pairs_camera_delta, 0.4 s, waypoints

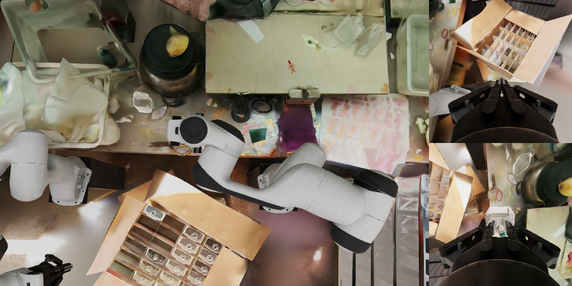R -52 -32 1105, 0 0 100, 7 -100 0, 26. L -516 434 1101, 39 8 92, 8 99 -12, 1. Camera 1456, 0 -17 -99

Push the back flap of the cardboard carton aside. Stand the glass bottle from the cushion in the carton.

R: position x=-38 y=+131 z=-8 rotation rx=+4.1 ry=-6.0 rz=-25.0 grip=-26 | L: position x=-15 y=+7 z=-5 rotation rx=-1.1 ry=+7.5 rz=-9.9 grip=-1
